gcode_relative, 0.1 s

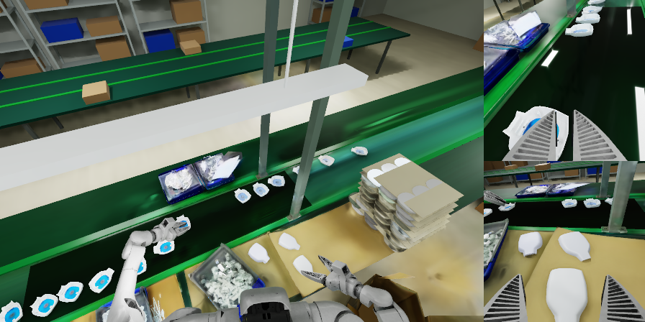R 273 -299 122, 67 48 -57, 52 -85 -11, 119. L 584 358 55, 54 -53 -66, -76 -64 -10, 24. Camera -113 58 1300, 69 -5 -72, -9 -100 -2

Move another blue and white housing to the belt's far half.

T1 G91 G1 X0.0 Y0.0 Z0.0 A0.0 B0.0 C0.0 S120.0
T2 G91 G1 X-0.5 Y1.0 Z1.3 A0.0 B0.0 C0.0 S25.5
